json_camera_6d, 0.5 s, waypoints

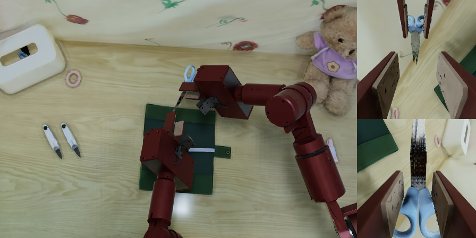R 24 -67 993, -76 -9 64, -50 -55 -67, 23. L -8 7 958, 12 -80 58, 51 56 66, 30. Camera 1106, 0 -19 -98
{"right": {"position": [0.024, -0.067, 0.993], "rotation": [-0.414, 0.828, -0.379, -0.498, -0.555, -0.666], "gripper": 0.023}, "left": {"position": [-0.008, 0.007, 0.958], "rotation": [0.853, -0.214, -0.476, 0.506, 0.557, 0.658], "gripper": 0.030}}

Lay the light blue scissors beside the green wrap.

{"right": {"position": [0.022, -0.066, 0.992], "rotation": [-0.417, 0.826, -0.379, -0.500, -0.557, -0.664], "gripper": 0.012}, "left": {"position": [0.000, -0.032, 0.984], "rotation": [0.851, -0.214, -0.479, 0.510, 0.555, 0.657], "gripper": 0.000}}
